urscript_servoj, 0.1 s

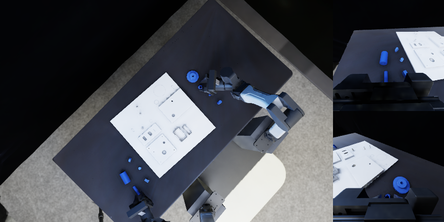R joints -5 105 47 20 -34 -23, 425 -204 27, 69 50 -51, 59 -81 -1, 37. L joints 46 94 40 0 49 42, 304 408 36, 81 -25 -53, -25 -97 6, 32. Camera 402 99 1428, 5 -6 -100, -75 -66 0
servoj([-0.0845, 1.8342, 0.8160, 0.3513, -0.5978, -0.4083]) # right
rq_move(126) # right
servoj([0.8066, 1.6340, 0.6951, -0.0020, 0.8580, 0.7315]) # left
rq_move(144) # left

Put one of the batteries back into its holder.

rq_move(127) # right
servoj([0.7590, 1.6108, 0.8459, -0.1727, 0.7505, 0.7558]) # left
rq_move(143) # left
